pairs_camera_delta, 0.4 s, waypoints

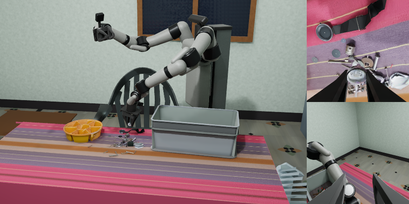R -224 -346 1730, 57 26 -78, -82 29 -50, 37. L -127 121 1833, -10 89 45, 90 27 -34, 25. Camera 829, 0 -94 -34

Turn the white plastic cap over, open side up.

R: position x=+0 y=+0 z=+0 grip=+1 | L: position x=+25 y=+39 z=+22 rotation rx=-7.2 ry=+3.6 rz=-3.5 grip=-10
